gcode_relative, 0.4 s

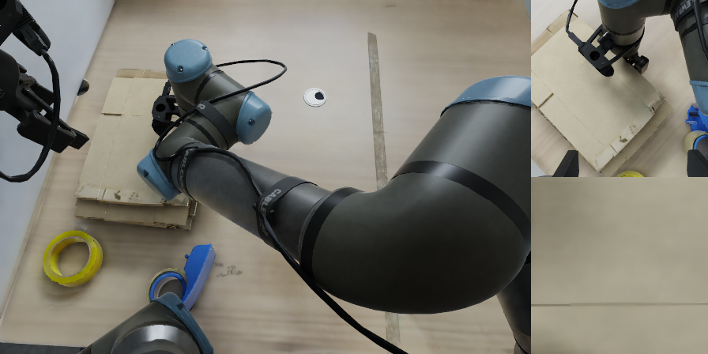R 511 225 8, 0 3 -100, 100 4 0, 87. L 363 355 339, 22 -21 -95, -68 -73 0, 88. Camera 91 37 796, 43 6 -90, 12 -99 -1

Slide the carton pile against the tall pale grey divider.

T1 G91 G1 X-0.1 Y0.9 Z0.2 A0.0 B0.0 C0.0 S87.6
T2 G91 G1 X-0.5 Y1.3 Z1.9 A0.0 B0.0 C0.3 S87.6
